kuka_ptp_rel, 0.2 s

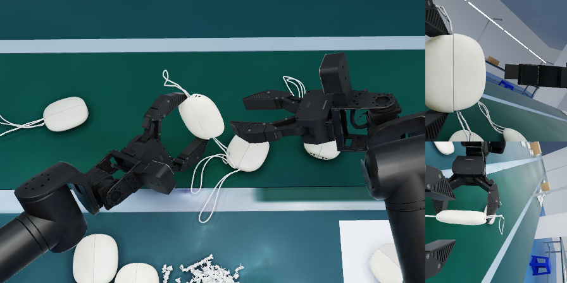R joints -26 -21 8 -105 -8 53 65, 551 -62 197, 31 85 -42, 90 -41 -16, 60. L joints -41 43 -63 -89 -8 -3 8, 594 21 144, 77 -64 -7, -37 -35 -86, 101. Camera 111 -6 861, 50 0 -87, -1 -100 0

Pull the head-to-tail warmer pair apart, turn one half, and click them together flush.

R: PTP_REL {A1 -0.18, A2 -1.10, A3 0.88, A4 0.05, A5 -2.27, A6 -0.22, A7 -1.81}
R: GRIP(59.7)
L: PTP_REL {A1 -0.81, A2 -0.95, A3 -0.53, A4 2.62, A5 -1.92, A6 -3.16, A7 1.34}
L: GRIP(60.3)
